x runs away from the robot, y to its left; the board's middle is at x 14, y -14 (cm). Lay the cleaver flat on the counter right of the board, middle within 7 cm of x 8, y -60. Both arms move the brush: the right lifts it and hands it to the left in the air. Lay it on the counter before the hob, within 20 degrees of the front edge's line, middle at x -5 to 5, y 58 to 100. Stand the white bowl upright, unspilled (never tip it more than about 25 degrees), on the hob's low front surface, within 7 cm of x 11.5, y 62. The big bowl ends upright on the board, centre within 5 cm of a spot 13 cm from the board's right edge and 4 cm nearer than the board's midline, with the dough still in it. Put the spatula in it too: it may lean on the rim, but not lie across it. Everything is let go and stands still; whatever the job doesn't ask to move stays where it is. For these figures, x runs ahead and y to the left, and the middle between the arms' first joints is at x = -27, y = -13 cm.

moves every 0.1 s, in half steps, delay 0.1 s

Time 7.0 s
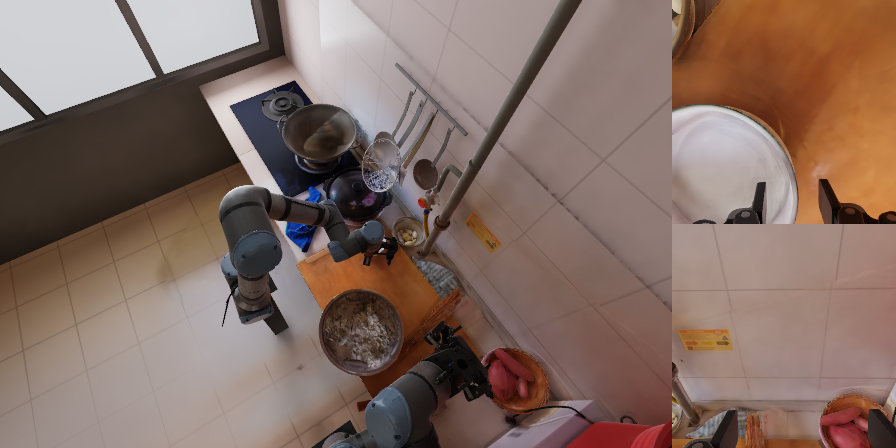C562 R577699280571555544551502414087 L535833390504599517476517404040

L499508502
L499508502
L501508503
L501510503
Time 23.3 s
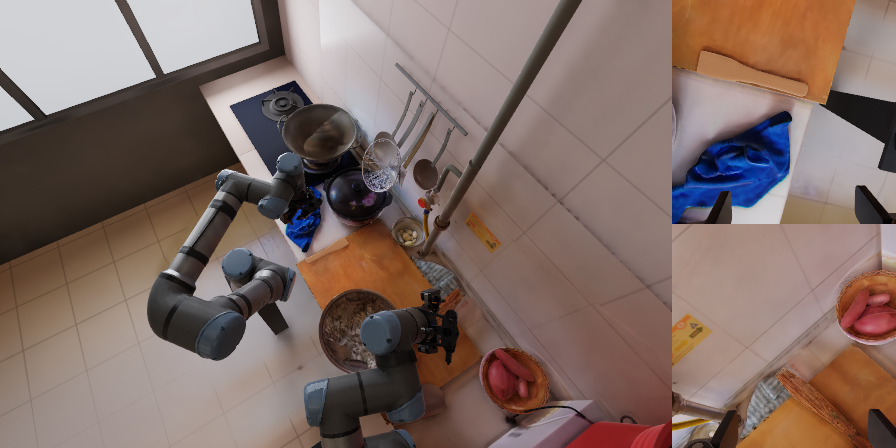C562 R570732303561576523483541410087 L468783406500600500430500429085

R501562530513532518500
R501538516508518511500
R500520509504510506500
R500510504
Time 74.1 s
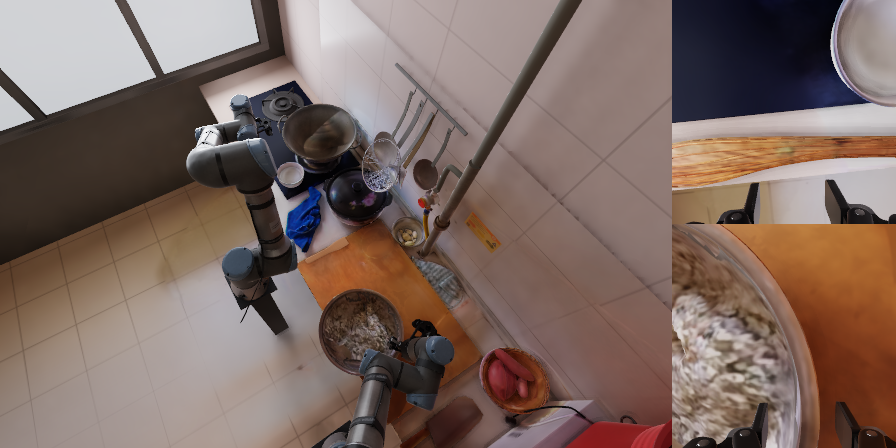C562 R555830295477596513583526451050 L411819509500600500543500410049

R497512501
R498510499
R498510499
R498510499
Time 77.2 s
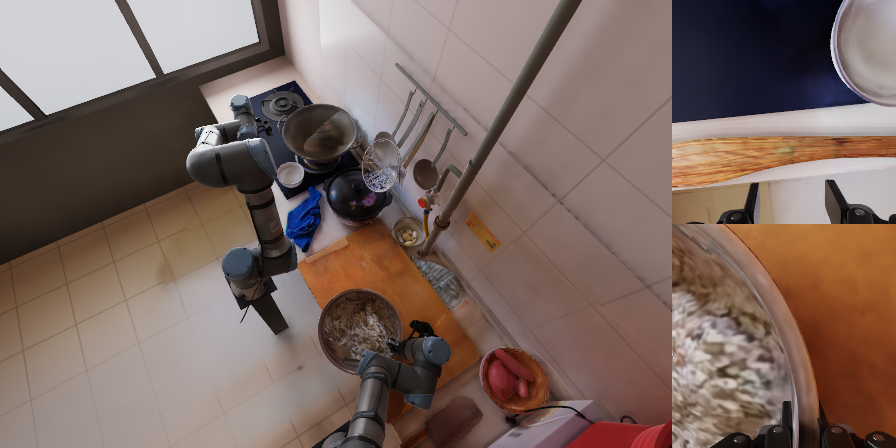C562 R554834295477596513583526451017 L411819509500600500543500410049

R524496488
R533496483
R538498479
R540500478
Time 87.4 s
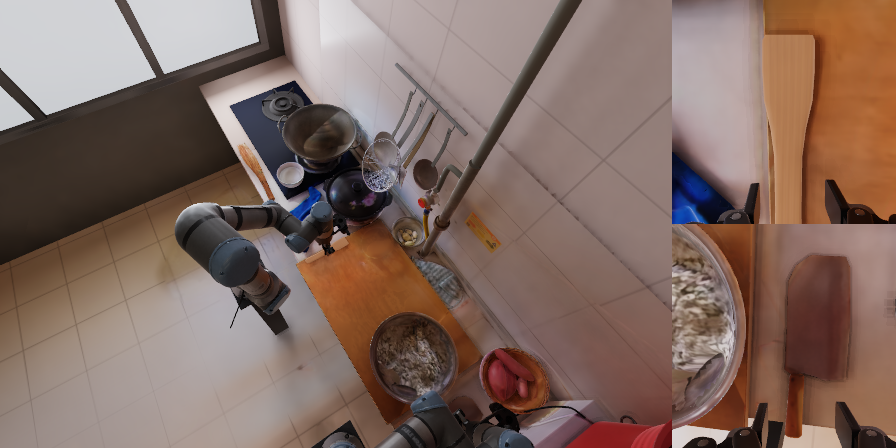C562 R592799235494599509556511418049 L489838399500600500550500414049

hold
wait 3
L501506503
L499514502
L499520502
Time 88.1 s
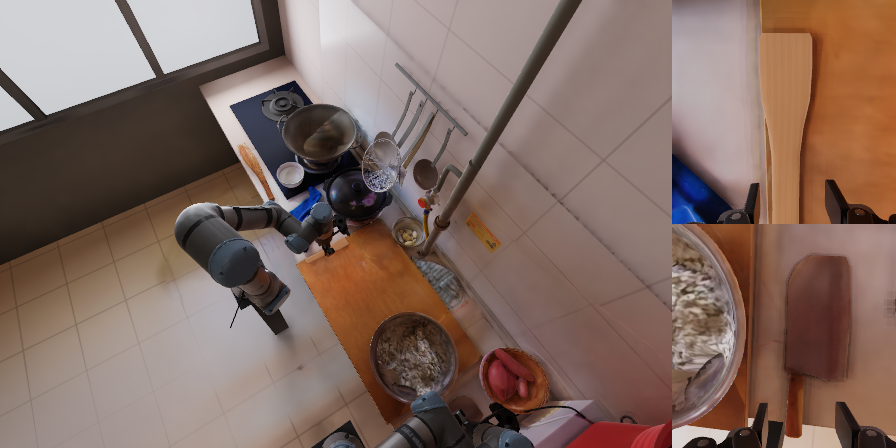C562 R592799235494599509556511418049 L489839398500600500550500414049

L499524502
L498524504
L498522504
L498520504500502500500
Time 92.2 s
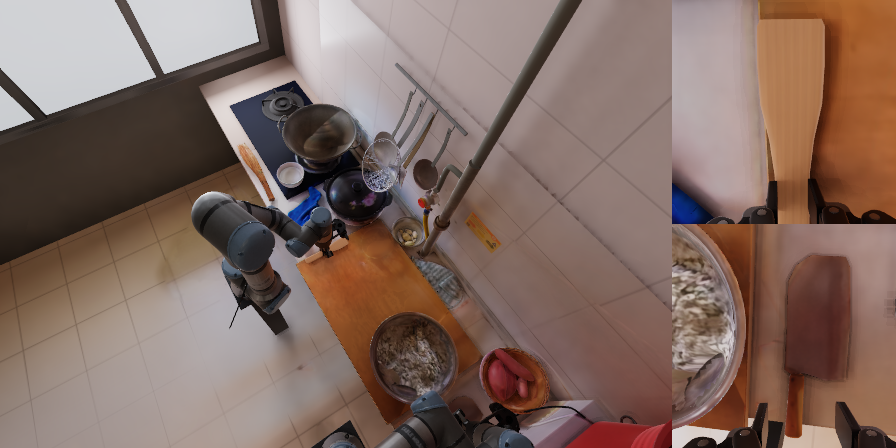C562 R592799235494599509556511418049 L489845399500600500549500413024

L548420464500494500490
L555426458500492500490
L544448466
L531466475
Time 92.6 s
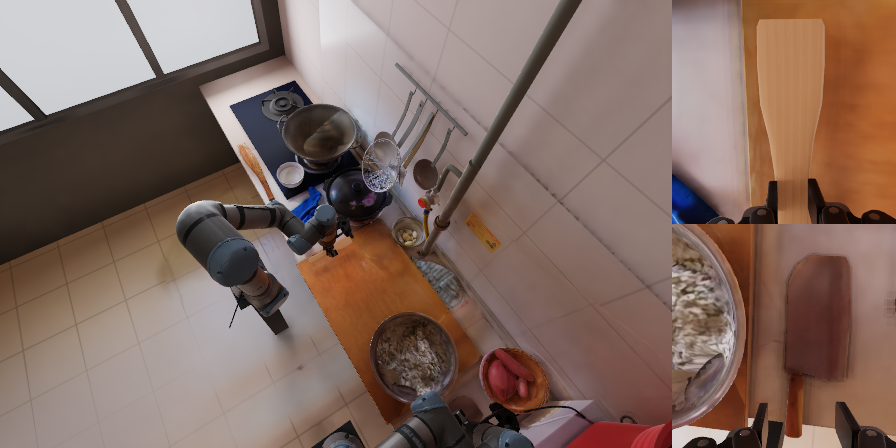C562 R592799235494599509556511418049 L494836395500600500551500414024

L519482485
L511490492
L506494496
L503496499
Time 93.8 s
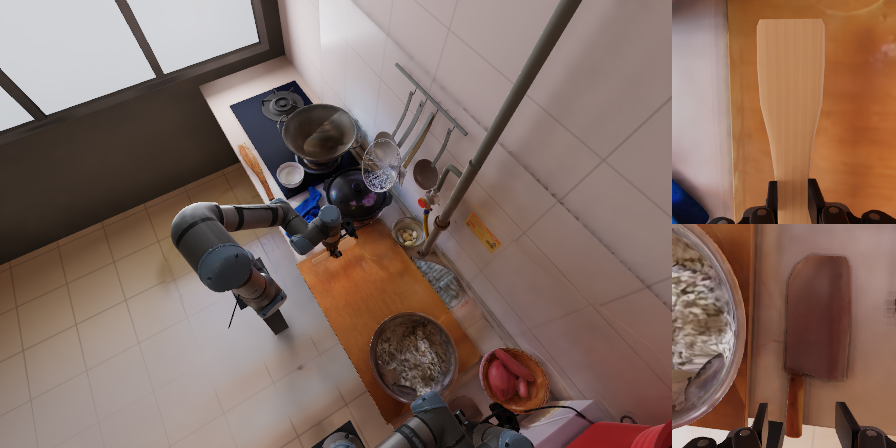C562 R592799235494599509556511418049 L497834393500600500552500415024

L619468459
L668458430
L710450391
L672460403
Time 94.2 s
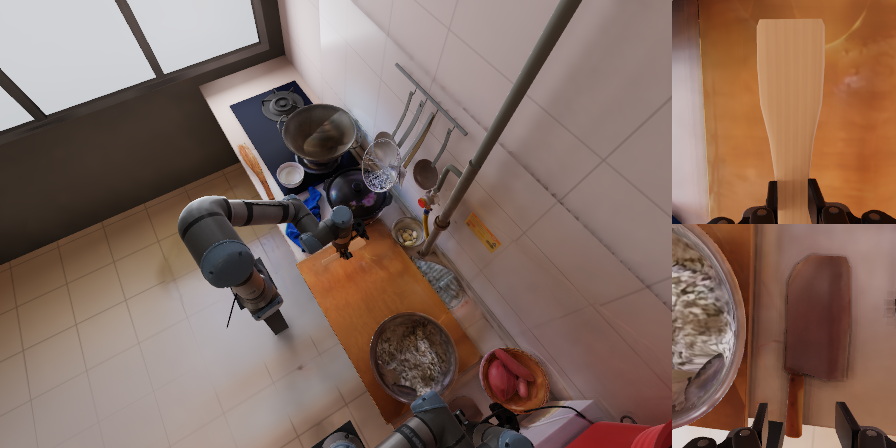C562 R592799235494599509556511418049 L512829388500600500552500415024

L693460362
L704460314
L663470341
L674472288
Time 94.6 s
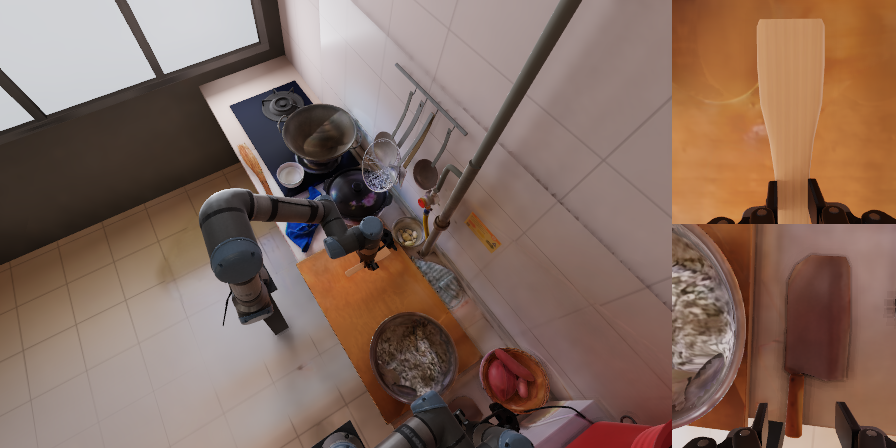C562 R592799235494599509556511418049 L536824371500600500552500415024

L623482336
L632482282
L628484233
L600488275
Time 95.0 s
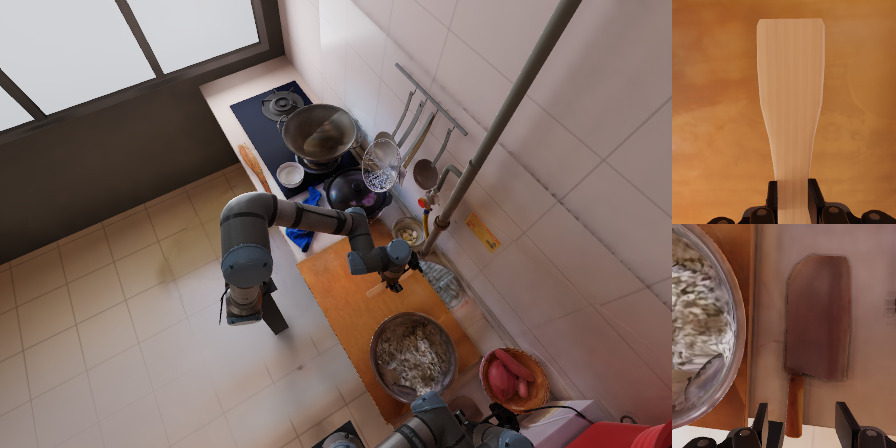C562 R592799235494599509556511418049 L553821348500600500552500415024

L591492237
L559496303
L550500277
L537502268
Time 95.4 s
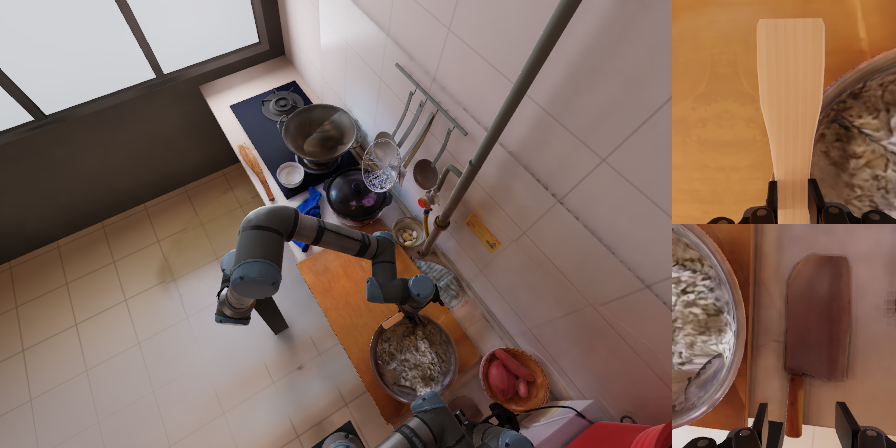C562 R592799235494599509556511418049 L564820319500600500552500415024

L524504270
L513504310
L504504368
L500504420
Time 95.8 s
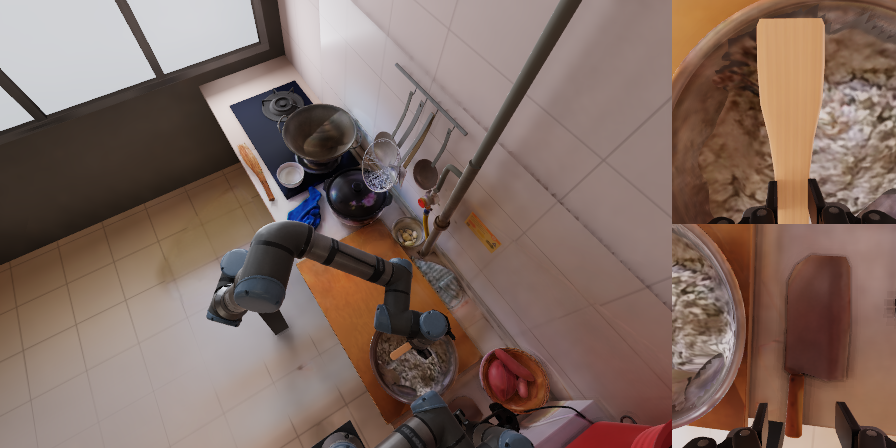C562 R592799235494599509556511418049 L567820294500600500552500415024

L499504457
L499504479
L500504491
L500504496
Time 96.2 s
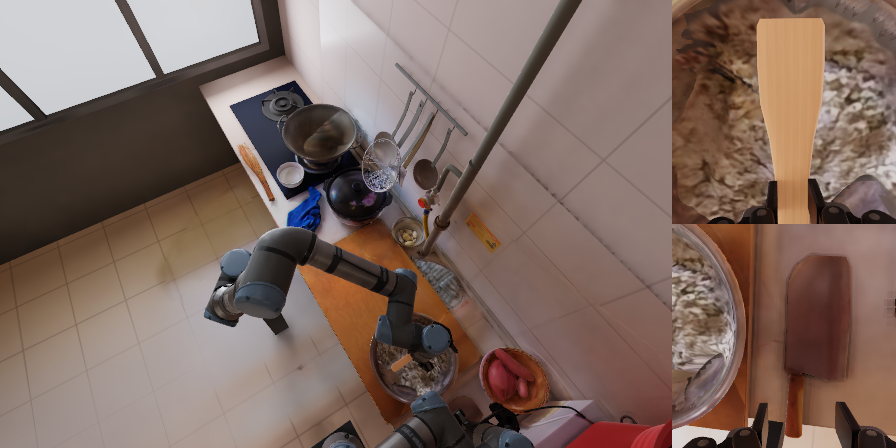C562 R592799235494599509556511418049 L567820289500600500552500415024

L498504499
hold
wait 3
L499514502
L500524500
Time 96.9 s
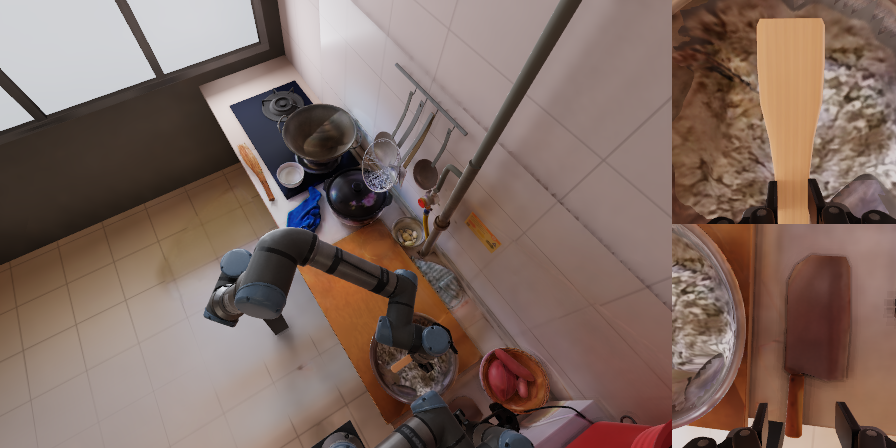C562 R592799235494599509556511418049 L567820289500600500552500415024

L502534501
L502542501
L502542501
L502544501
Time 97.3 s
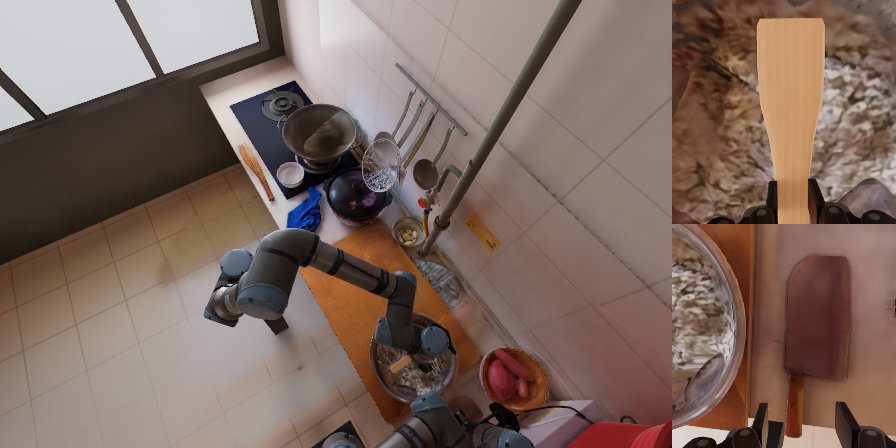C562 R592799235494599509556511418049 L567825289500600500552500415024

L500546500
L500546500
L500548500
L502544501
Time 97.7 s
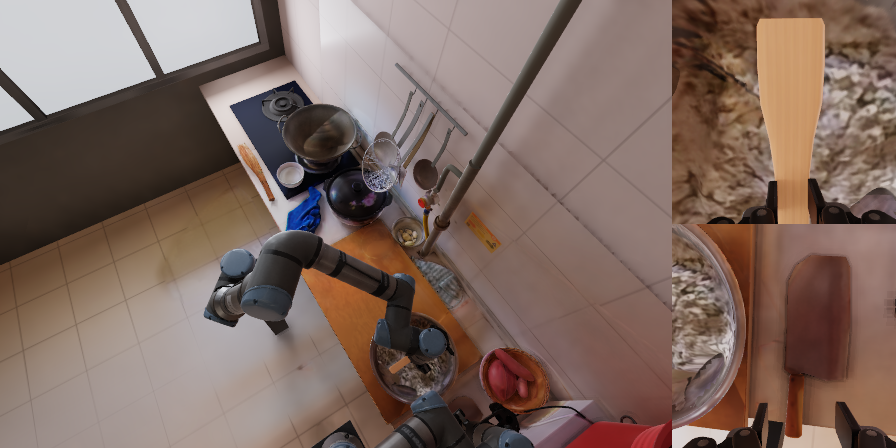C562 R592799235494599509556511418049 L567830289500600500552500415024

L502540501
L502534501
L502526501
L500518500
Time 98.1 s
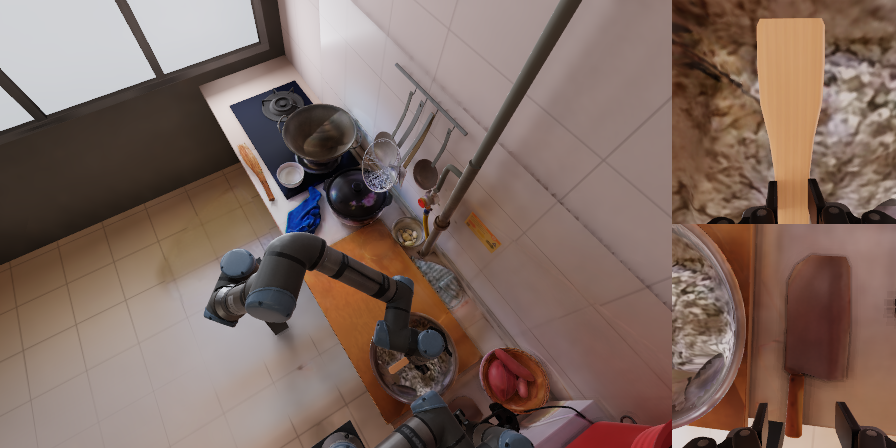C562 R592799235494599509556511418049 L567835289500600500552500415024

L500512500500500500521
L500506500500500500521
L502504501500500500521
L502502501500500500521
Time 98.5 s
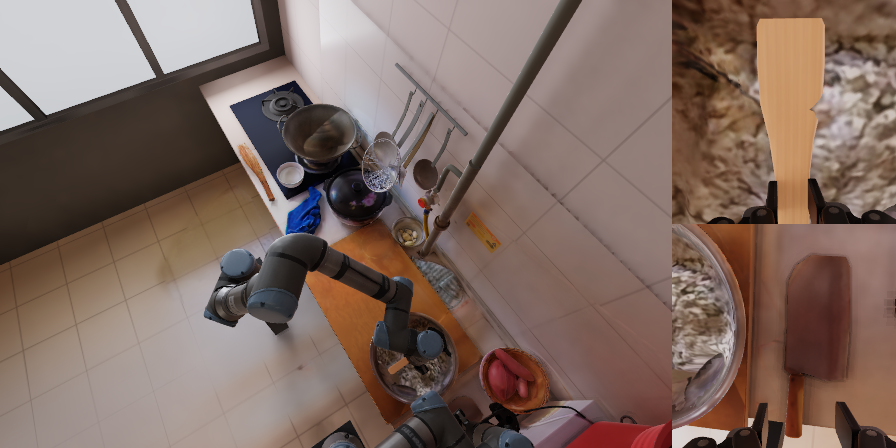C562 R592799235494599509556511418049 L567836289500600500552500415027

L502500501500500500514
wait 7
L500476500
L498452499
L493412505
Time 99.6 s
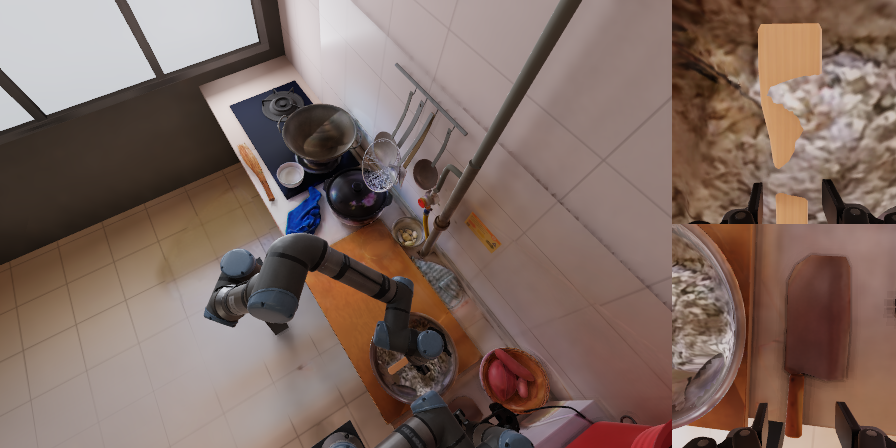C562 R592799235494599509556511418049 L567836289499600500552501415045

L487374512
L474352525
L463340537
L459350542
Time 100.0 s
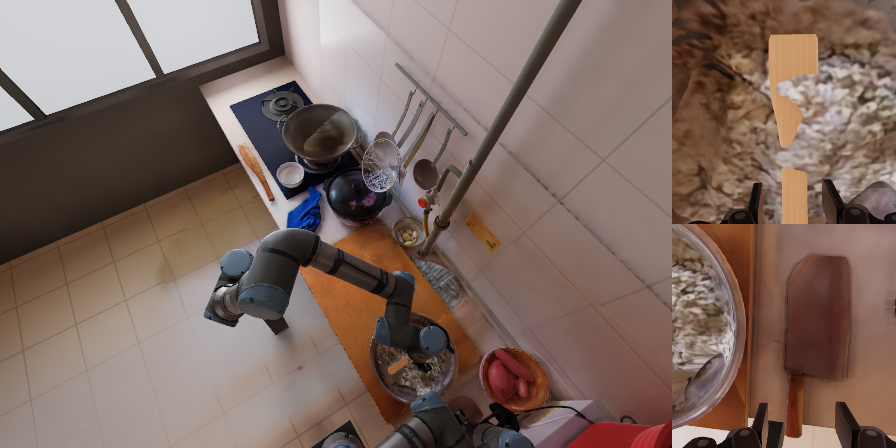C562 R592799235494599509556511418049 L565821291499600500552501415045

L456364543
L466402532
L476438521
L485466512
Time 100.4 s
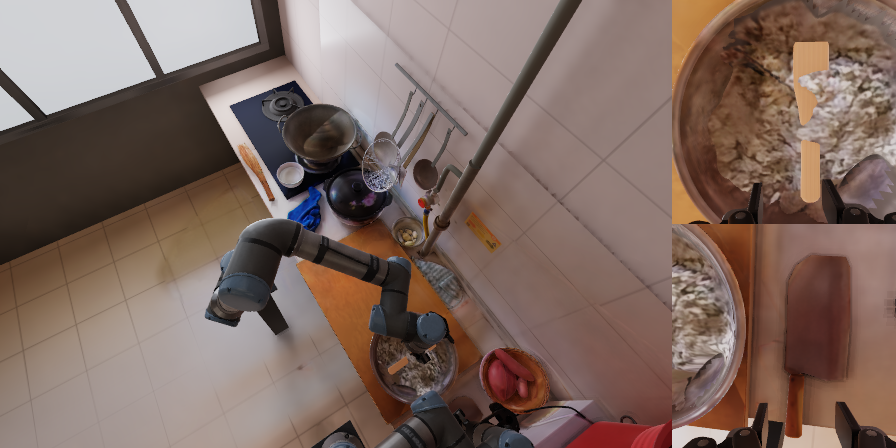C562 R592799235494599509556511418049 L561806295500600500552500415045

L492482507
L494492504
L497496501
hold
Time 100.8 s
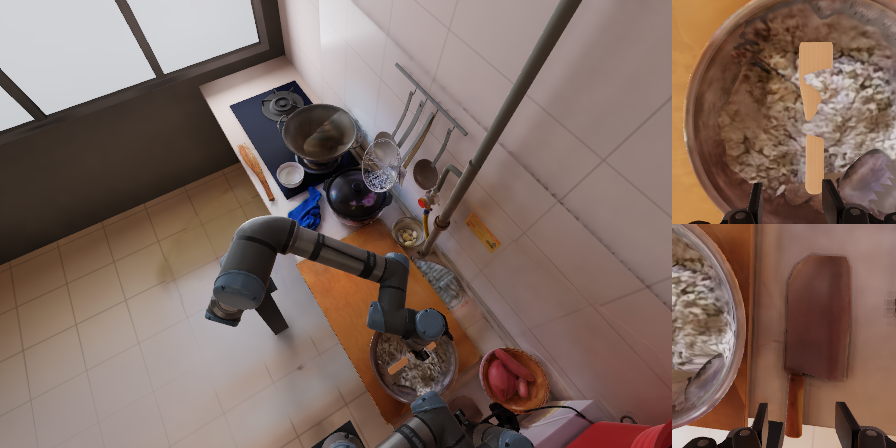C562 R592799235494599509556511418049 L560804296500600500552500415045

hold
hold
hold
hold
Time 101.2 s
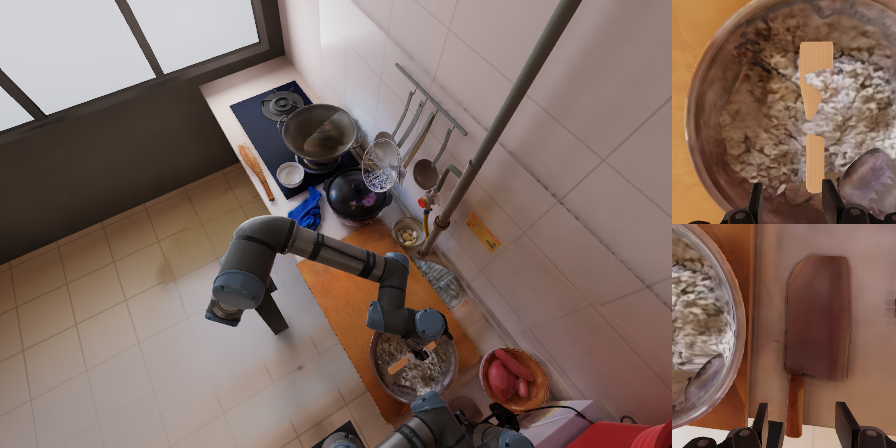C562 R592799235494599509556511418049 L560804296500600500552500415045

hold
hold
hold
hold
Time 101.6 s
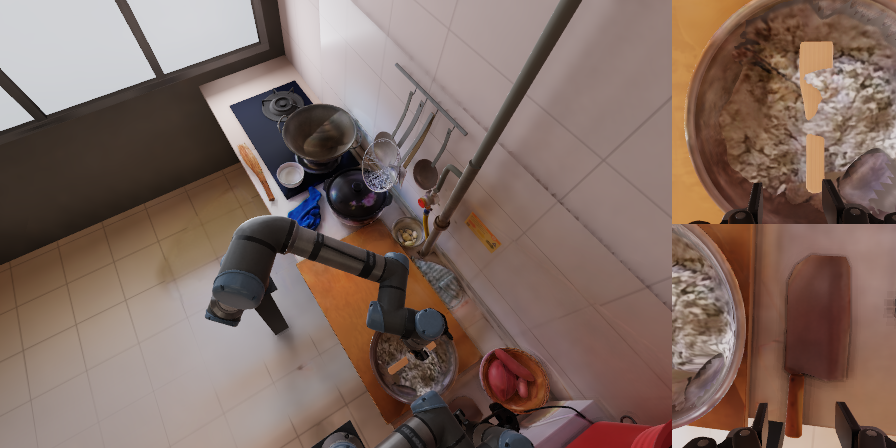C562 R592799235494599509556511418049 L560804296500600500552500415045

hold
hold
hold
hold
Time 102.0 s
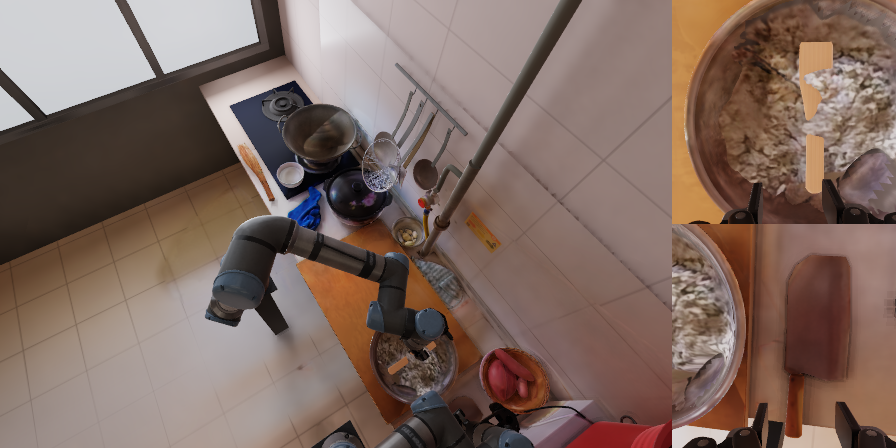C562 R592799235494599509556511418049 L560804296500600500552500415045

done
